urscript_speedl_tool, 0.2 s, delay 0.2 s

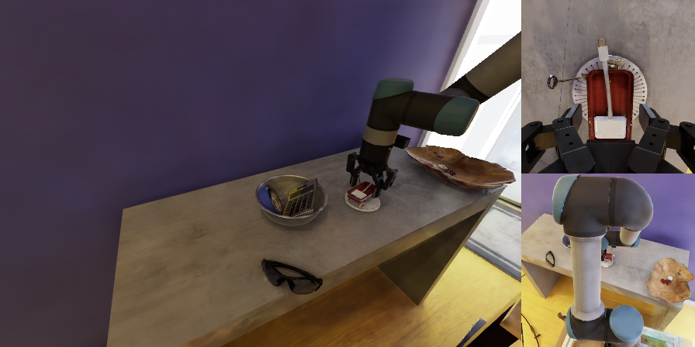R 304 395 533, 0 100 0, 57 0 -82, 63. Camera 452, -1 54 84, 100 2 0

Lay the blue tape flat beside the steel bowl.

speedl(in_tool([0.000, 0.002, -0.043, 0.00, 0.00, 0.00]), a=5)
rq_move(56)
